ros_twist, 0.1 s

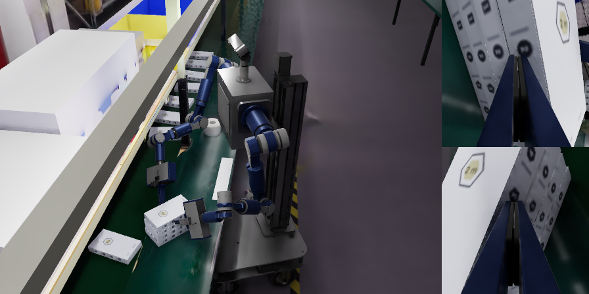R 475 206 108, 10 77 -63, 67 -52 -53, 0. L 418 328 103, 51 -62 -60, 7 -66 75, 0. Base. Camera 518 1538 1305, -19 -80 -56, -97 23 0

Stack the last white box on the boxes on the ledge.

right_twist: {linear: {x: 0.020, y: -0.038, z: 0.014}, angular: {x: 0.02, y: 0.03, z: 0.01}}
right_gripper: {position: 0.000}
left_twist: {linear: {x: -0.019, y: 0.045, z: 0.015}, angular: {x: -0.02, y: -0.03, z: -0.01}}
left_gripper: {position: 0.000}
cmd_vel: {linear: {x: 0.000, y: 0.000}, angular: {z: 0.00}}
